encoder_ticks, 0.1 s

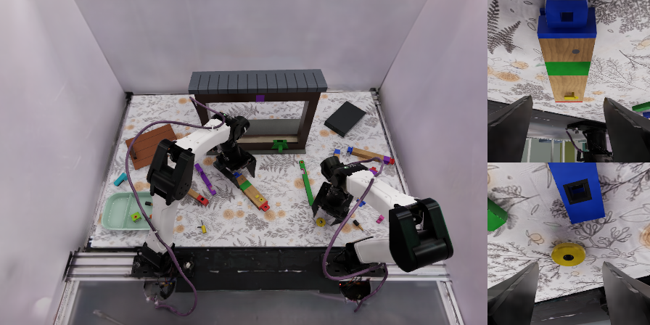R joints 17 76 39 -52 -1 47, 153 -231 29, 1 1 -100, -51 -86 -1, 57. L joints -32 123 98 -70 14 -71, 284 43 62, -20 -17 -97, 64 -77 0, 66. Camera -179 23 949, 51 2 -86, 0 -100 -2
2239,2918,2491,1459,2042,2588,57,1682,3446,3165,1251,2207,1244,66

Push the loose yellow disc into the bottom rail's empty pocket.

2240,2943,2474,1498,2045,2589,58,1682,3446,3165,1251,2207,1244,66
